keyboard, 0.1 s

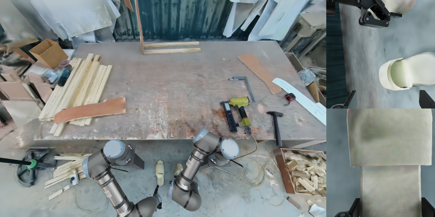R 111 1746 -9, 5 99 16, 95 0 -30, 82. L -91 1653 -52, 29 46 84, -15 89 -43, 87. Camera 1040, -2 87 49, 100 2 0

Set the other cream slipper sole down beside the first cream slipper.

R> a4 f13 w3 q1 x40
